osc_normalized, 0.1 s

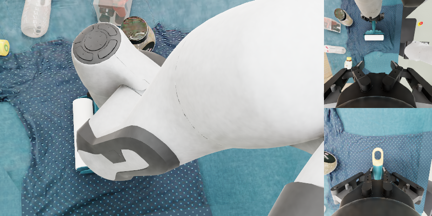R 363 35 64, 0 -8 -100, -100 -3 0, 27. L 330 254 307, -1 -2 -100, -100 -4 1, 85. Camera 78 -3 848, 37 -3 -93, -8 -100 0

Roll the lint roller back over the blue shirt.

[0.003, -0.159, -0.008, -0.009, 0.003, -0.006, 0.99, 0.000, 0.000, 0.000, 0.000, 0.000, 0.000, -1.00]
